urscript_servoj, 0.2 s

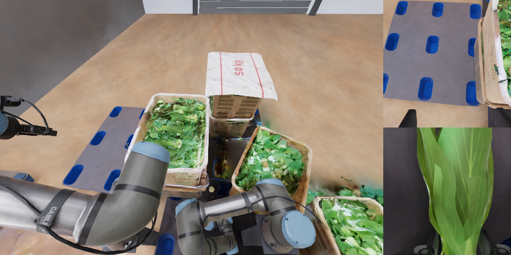R joints 11 -191 -113 21 73 23, 165 -116 29, 35 -14 -93, 92 -15 36, 50. L joints -7 -58 -96 -111 63 83, 284 598 1010, 48 1 -88, -2 -100 -2, 88. Camera -63 6 1452, 64 3 -77, 1 -100 -3
servoj([0.1944, -3.3385, -1.9788, 0.3666, 1.2818, 0.4043]) # right
rq_move(108) # right
servoj([-0.1192, -1.0070, -1.6772, -1.9397, 1.0987, 1.4532]) # left
rq_move(0) # left

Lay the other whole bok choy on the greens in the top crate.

rq_move(224) # right
